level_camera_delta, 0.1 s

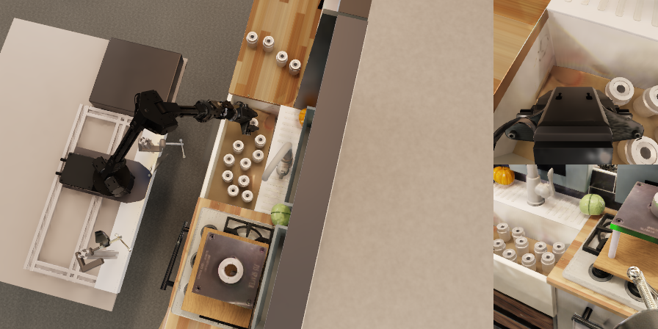R 18 1289 403, 64 77 2, 8 -4 -100, 34. Camera 1241, 0 98 21, 100 0 0

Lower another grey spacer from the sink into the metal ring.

R501457490501503499466
